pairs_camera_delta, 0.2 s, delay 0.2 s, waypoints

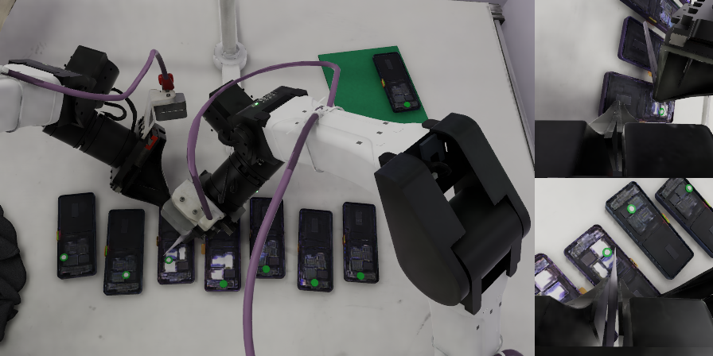R -116 80 710, -69 70 21, -71 -70 0, 8. L -149 30 741, 77 45 44, 25 43 -87, 0. Camera 722, 11 -44 -89

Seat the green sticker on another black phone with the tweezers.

R: position x=+0 y=+3 z=+7 rotation rx=-0.6 ry=+0.7 rz=-0.4 grip=-8 | L: position x=-3 y=+9 z=+9 rotation rx=-1.9 ry=-0.6 rz=+0.1
